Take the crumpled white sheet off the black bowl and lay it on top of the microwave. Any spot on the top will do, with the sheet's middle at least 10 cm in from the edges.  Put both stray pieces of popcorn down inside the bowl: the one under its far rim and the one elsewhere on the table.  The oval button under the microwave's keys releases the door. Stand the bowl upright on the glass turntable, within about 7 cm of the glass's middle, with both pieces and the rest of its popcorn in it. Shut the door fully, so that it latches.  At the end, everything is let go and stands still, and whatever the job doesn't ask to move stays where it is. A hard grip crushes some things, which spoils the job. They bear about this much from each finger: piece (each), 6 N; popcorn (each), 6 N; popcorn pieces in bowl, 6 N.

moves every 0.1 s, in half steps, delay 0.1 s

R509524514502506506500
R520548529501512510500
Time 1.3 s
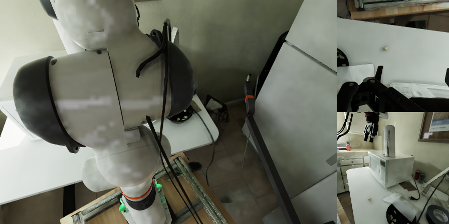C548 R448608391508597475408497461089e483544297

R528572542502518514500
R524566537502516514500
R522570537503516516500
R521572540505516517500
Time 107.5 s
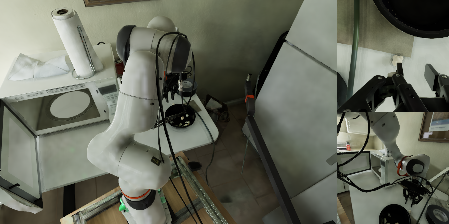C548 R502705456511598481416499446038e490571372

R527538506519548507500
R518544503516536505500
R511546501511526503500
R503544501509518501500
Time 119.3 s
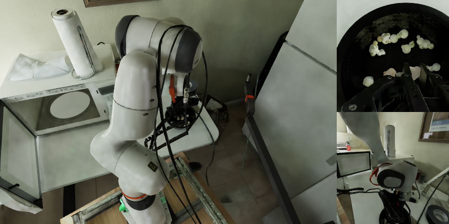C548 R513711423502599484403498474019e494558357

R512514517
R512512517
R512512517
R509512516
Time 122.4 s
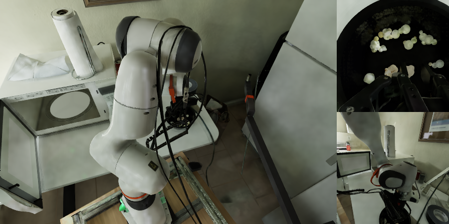C548 R513712425505599484403500475027e493559358

R500418513502500499514
R501404516503498497514
R499418511507492483512
R495438504512488471500
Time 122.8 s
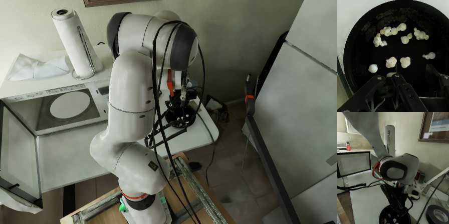C548 R512701427506599485403503476041e490555353

R488464495513488460500
R484482495515488455500
R483490499520488456500
R484492503520486458500
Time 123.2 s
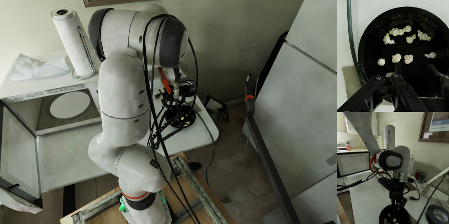C548 R511694426527596490407523471042e483550347

R484494503522488462500
R482494503522488462500
R477496499524488461500
R474498496522488462500
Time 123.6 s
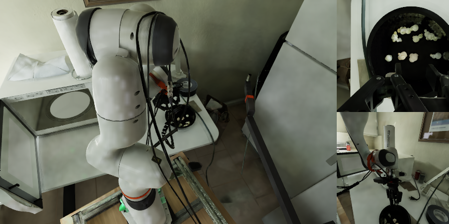C548 R508693425548588501417546469042e479549346

R467502487523488459500
R459506483523488459500
R447514479524488463500
R441522479523490468500
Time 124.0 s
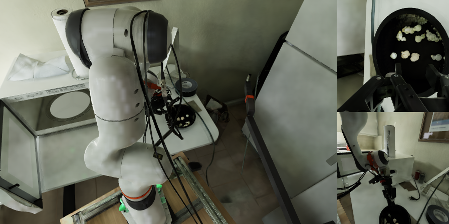C548 R503693422565575513430566472042e474549346

R446526481519492475500
R452532488514492479500
R460532494512492484500
R465532496508494487500
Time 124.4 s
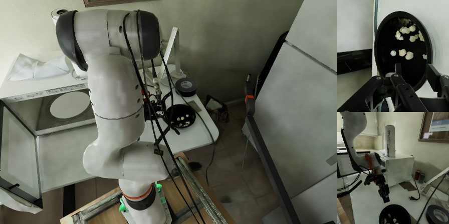C548 R495694417575563522441578478042e469550348

R470532499507494489500
R473530500505494490500
R475528501504494492500
R475528501502494493500
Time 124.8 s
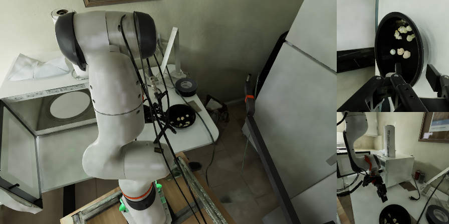C548 R492695415578557526447582481042e467551351

R476528503502494493500
R476528503502494493500
R481526506501494496500
R484524509
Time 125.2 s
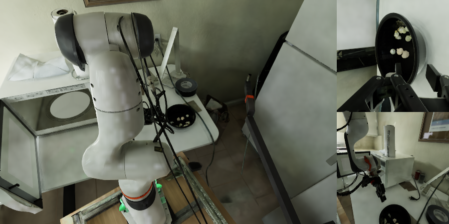C548 R490696414580553527450585482042e465553353

R487522512
R489520512
R489520512
R489520512
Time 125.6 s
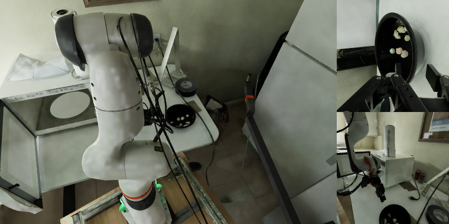C548 R490697414580552528451585482042e465553354

R491516511
R494510508
R497504505
hold
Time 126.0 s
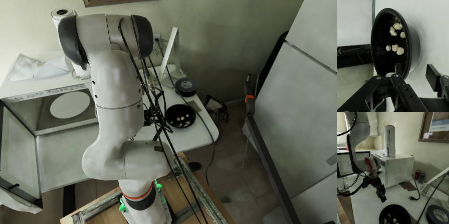C548 R488700415580553529451585481042e464555357

hold
R501496497
R501496497
R501496497
R501496497
R501496497
R501496497
R501496497
R501496497
R516506503
R527514506
R536520510
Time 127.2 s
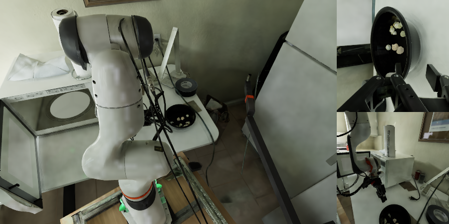C548 R488700416580552529451585481042e464555357

R531522505
R528528504
R524530503
R523532506
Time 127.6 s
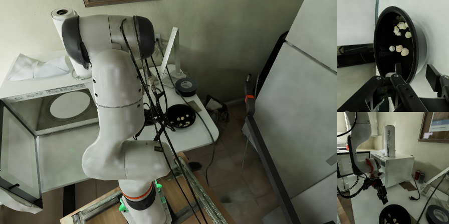C548 R492700417581551530453586481042e465556358

R521532508497502505500
R519532509497502505500
R520532511498504507500
R518534511498504507500
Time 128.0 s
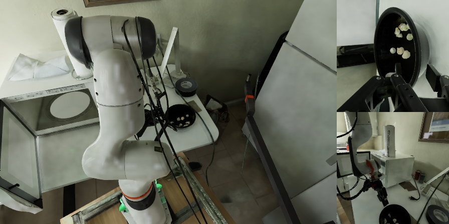C548 R495701417581550531453586481042e466557360

R513532508498502507500
R507530508498502507500
R504528505496502508500
R502524506496502508500
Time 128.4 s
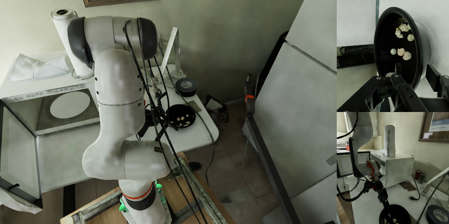C548 R497702418581550531453587482042e467558361

R502524506496502508500
R503524503496502508500
R503520503497502505500
R505514503
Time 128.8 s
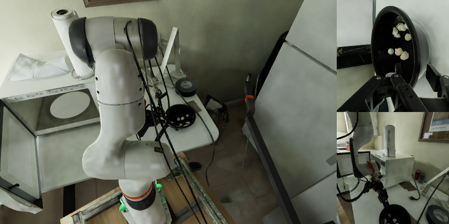C548 R497704418580552530451586482042e467558361

R501508502
hold
hold
hold
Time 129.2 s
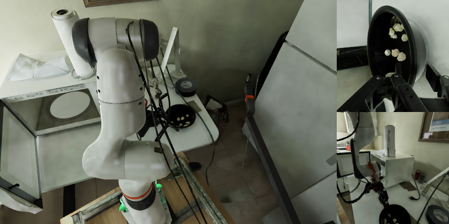C548 R497706418580553529450585482042e468559363

hold
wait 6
R499496498500500500460
R499496498500500500460
R499496498500500500462
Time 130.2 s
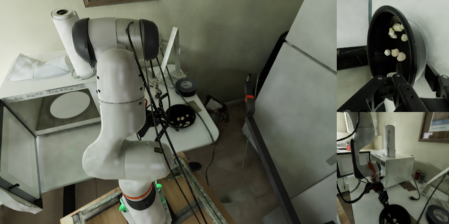C548 R497706418580553529450585482033e468559363

R499496498500500500472
R499496498500500500483
R499496498500500500492
R499496498500500500492
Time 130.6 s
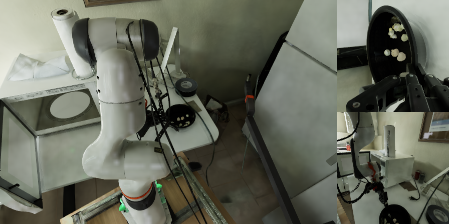C548 R497706418580553529450585482009e468559363

R499496498500500500492
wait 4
R499488498
R500478500
R500450500
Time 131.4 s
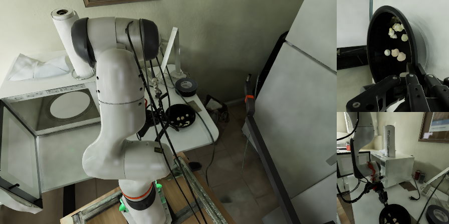C548 R497705418580553529450585482009e468558362

R501426497
R501436496
R500456494
R504478492
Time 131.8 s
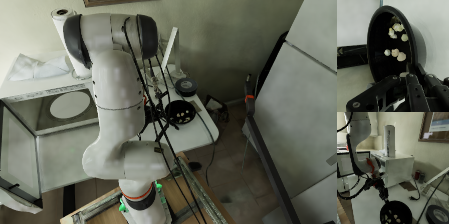C548 R497697419580553530451585482009e468554356

R504496492
R504504492
R503504495
R502504499
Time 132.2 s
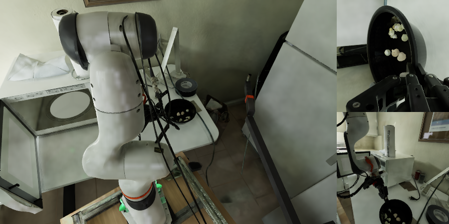C548 R497695418580553530451585482009e467552353

hold
hold
R501502504
R501502504
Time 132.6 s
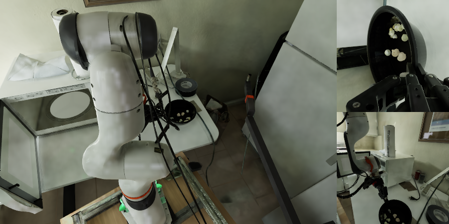C548 R497695418580553529451585481009e468552353

R499502504
R499502504
R499502504
hold
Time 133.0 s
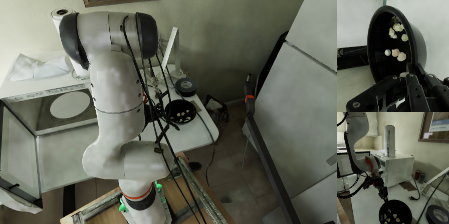C548 R497695418580553529450585482009e468552353

hold
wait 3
R474502483500492500492
R448500468500486500492
R427496454499480498492
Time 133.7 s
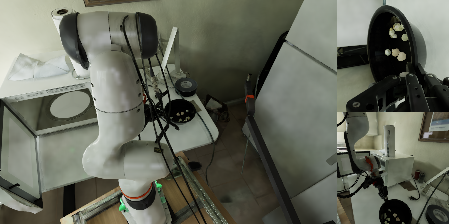C548 R496695418579553530450585481009e467552353

R438492454501482497492
R438484450504480499492
R437474446508480498492
R432470442510478497492
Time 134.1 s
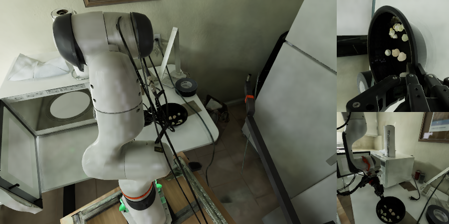C548 R485698412575555536452583472009e465552351

R445468450510482497492
R445466450510482497492
R445466450511480496492
R435466445511478496492
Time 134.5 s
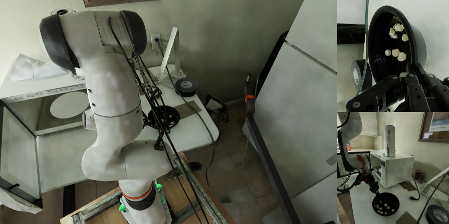C548 R474698406571556543454582467009e461550347

R450468455511482496492
R448466453511482496492
R446464454513480496492
R438464450513478496492
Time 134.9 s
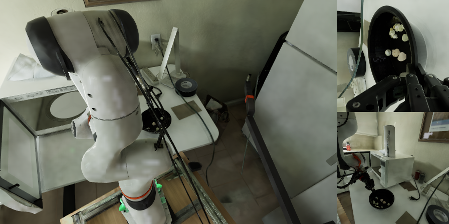C548 R465697400566557549457582463009e458549343

R452466460513480496492
R450466459513480496492
R448466460514478498492
R438466454512474498492
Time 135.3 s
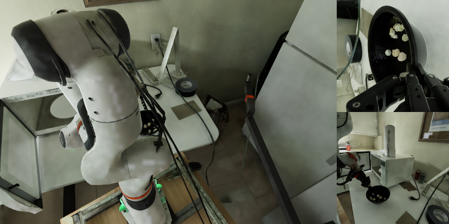C548 R454696393561557555461582459009e455548339

R451466463514478498492
R451464463514478498492
R446464462515476500492
R437466459513472500492
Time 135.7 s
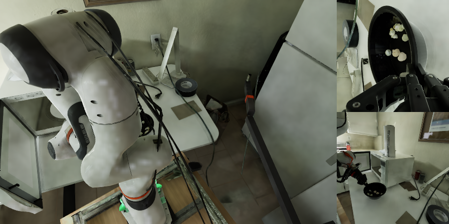C548 R443695385553557563467582454009e452547334

R450466467513476500492
R450464467513474500492
R446464467512472498492
R436464461512468498492
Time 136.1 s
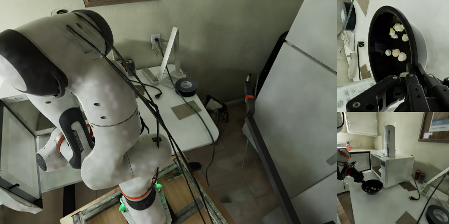C548 R434694380546557568471582451009e450546330

R449466470512474498492
R445466471512472498492
R439464473512470498492
R429464468512468498492
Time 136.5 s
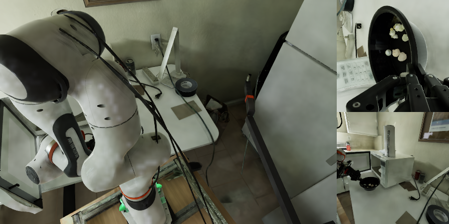C548 R423693373534557575478582447009e449546325

R440466477512474498492
R432466483510472499492
R424468490510470499492
R408468495511464501492
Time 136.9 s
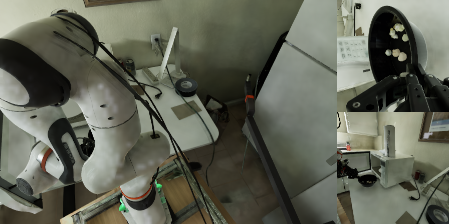C548 R414691368525557579485582446009e448546323

R429470499511470501492
R426474512511472501492
R422478524509470501492
R408480533509466501492
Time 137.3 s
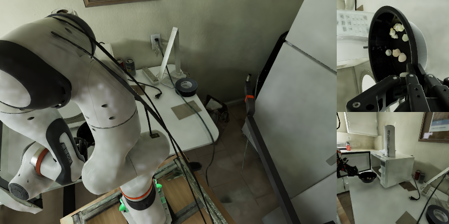C548 R402689367513555582493583445009e448546322

R427488527506474500492
R433494540504478501492
R433498554502480499492
R427500567502478499492
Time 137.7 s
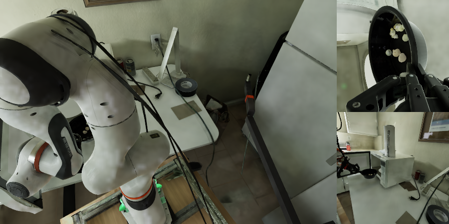C548 R391686371501553585500585447009e447546324

R440504556500482500492e487510531
R441506558498484501492e485512534
R437504559499482503492
R428500564501480502492
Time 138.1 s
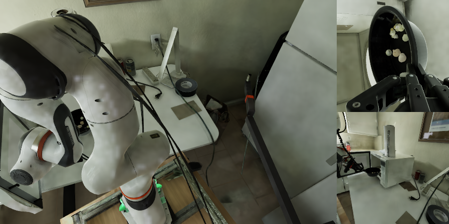C548 R383686380495553585505585447009e445548329

R440502550501482502492
R444506555500486500492
R441508560498488501492
R434506571498488501492
